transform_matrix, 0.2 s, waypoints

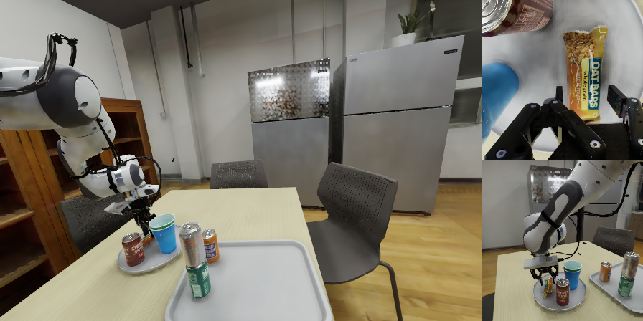R 601 311 36, -4 -14 -99, 26 96 -15, 57. Camera 87 -302 482, 92 30 -24, 29 -95 -10
matrix: -0.966 0.256 -0.035 0.601 0.258 0.955 -0.143 0.311 -0.003 -0.147 -0.989 0.036; gripper: 0.057

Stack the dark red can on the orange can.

matrix: -0.967 0.253 -0.040 0.589 0.256 0.957 -0.139 0.309 0.003 -0.144 -0.990 0.115; gripper: 0.058
